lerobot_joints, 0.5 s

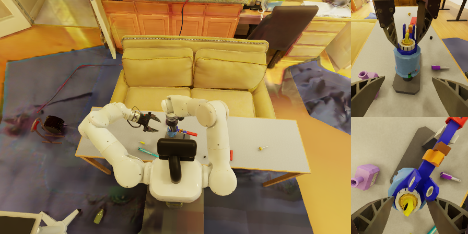R joints 39 -99 -54 -87 -97 -24 -45, 382 55 360, -1 1 -100, -95 -31 0, 43. L joints 159 43 -108 -78 -84 -40 -60, 389 149 357, -9 -84 -53, -99 11 0, 70. Camera -164 -8 1500, 49 3 -87, 6 -100 0
{"right_j1.pos": 38.9, "right_j2.pos": -99.3, "right_j3.pos": -53.9, "right_j4.pos": -87.3, "right_j5.pos": -96.6, "right_j6.pos": -23.9, "right_j7.pos": -45.1, "right_grip.pos": 50, "left_j1.pos": 159.1, "left_j2.pos": 42.9, "left_j3.pos": -108.0, "left_j4.pos": -78.0, "left_j5.pos": -84.5, "left_j6.pos": -40.1, "left_j7.pos": -60.0, "left_grip.pos": 82}

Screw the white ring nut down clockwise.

{"right_j1.pos": 39.1, "right_j2.pos": -100.1, "right_j3.pos": -54.5, "right_j4.pos": -86.5, "right_j5.pos": -103.5, "right_j6.pos": -16.2, "right_j7.pos": -48.1, "right_grip.pos": 0, "left_j1.pos": 159.1, "left_j2.pos": 42.9, "left_j3.pos": -108.0, "left_j4.pos": -78.0, "left_j5.pos": -84.5, "left_j6.pos": -40.1, "left_j7.pos": -60.0, "left_grip.pos": 82}
